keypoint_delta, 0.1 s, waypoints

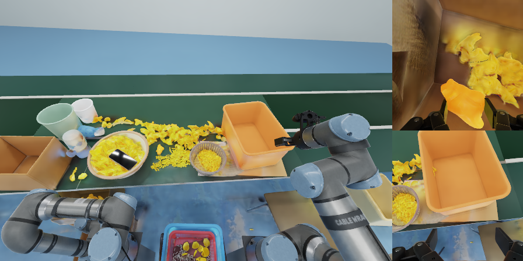R 423 567 425, 2 89 46, 100 -1 -3, 88. L -692 1466 220, -3 100 -2, 31 -1 -95, 59. Camera 995, 3 75 66, 100 -3 0

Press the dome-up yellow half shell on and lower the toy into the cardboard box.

L502596500488500538513499462
